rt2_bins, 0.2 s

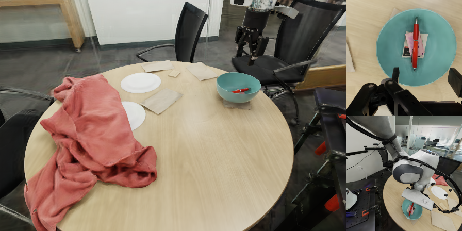R 468 -205 168, 3 0 -100, -64 77 -1, 71. Camera 453 497 459, 30 -70 -65, -92 -39 -1

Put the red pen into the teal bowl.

0 128 128 127 127 128 128 0
